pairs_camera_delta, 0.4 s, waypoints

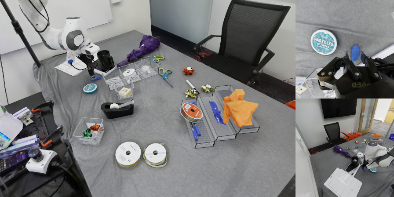R -336 -141 1079, 8 74 67, -29 -63 72, 41. Camera 633, -7 -73 -67

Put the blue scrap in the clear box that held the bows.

position x=+6 y=+8 z=+20 rotation rx=+0.2 ry=-0.1 rz=+0.2
